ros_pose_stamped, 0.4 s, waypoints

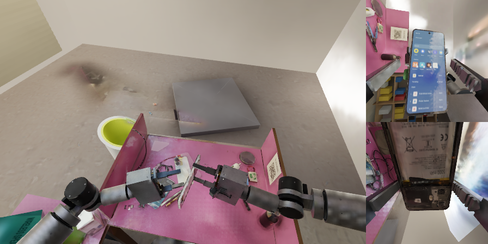R 356 -37 305, 41 91 -1, 4 -1 100, 76. L 340 21 295, 20 -97 11, 6 12 99, 78. Base. Camera 80 1 847, 68 1 -73, 0 -100 -1
right_pose: {position: {x: 0.3556, y: -0.0372, z: 0.3052}, orientation: {x: 0.160, y: 0.691, z: 0.693, w: 0.132}}
right_gripper: {position: 0.0759}
left_pose: {position: {x: 0.3397, y: 0.0208, z: 0.2954}, orientation: {x: 0.660, y: 0.098, z: 0.044, w: 0.743}}
left_gripper: {position: 0.0778}
base: {forward: 0.0000, left: 0.0000, turn_left: 0.000}

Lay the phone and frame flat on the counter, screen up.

right_pose: {position: {x: 0.3558, y: -0.0386, z: 0.3037}, orientation: {x: 0.160, y: 0.691, z: 0.692, w: 0.133}}
right_gripper: {position: 0.0353}
left_pose: {position: {x: 0.3362, y: 0.0087, z: 0.2974}, orientation: {x: 0.654, y: 0.094, z: 0.054, w: 0.748}}
left_gripper: {position: 0.0780}
base: {forward: -0.0001, left: -0.0002, turn_left: 0.000}
